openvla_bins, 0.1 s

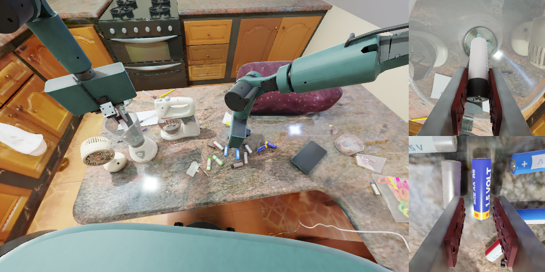R 116 17 579, -1 54 84, -20 82 -53, 20. L -255 -53 419, 0 55 84, -88 40 -26, 14. Base. Head 5 57. Camera 523, 1 -55 -83

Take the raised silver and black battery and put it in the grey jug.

128 129 130 128 128 128 59 129 134 138 129 129 128 0 128 128 128 128 128
